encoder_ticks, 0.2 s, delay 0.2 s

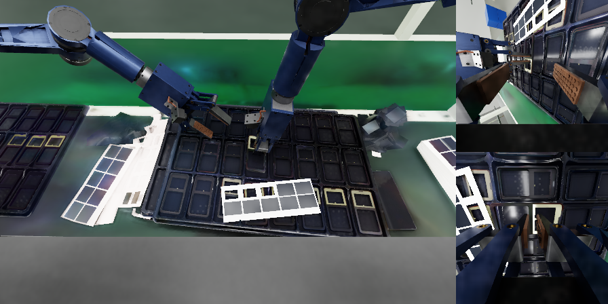R joints -162 -61 93 -71 73 -4, 329 -70 80, 4 13 -99, 99 -11 2, 11. L joints 3 37 -99 32 -44 -22, 350 28 134, -18 -76 -63, 5 63 -78, 63. Torso joints 46. Base. Head 0 57. Camera 22 2 533, 55 1 -84, 0 -100 -1
206,1355,3101,1237,2881,1997,11,2078,2467,922,2408,1543,1796,63,46,0,0,2048,2048,2700

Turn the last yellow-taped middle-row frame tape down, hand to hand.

238,1527,3278,1247,2722,2051,5,2179,2429,899,2151,1556,2101,65,46,0,0,2048,2048,2698
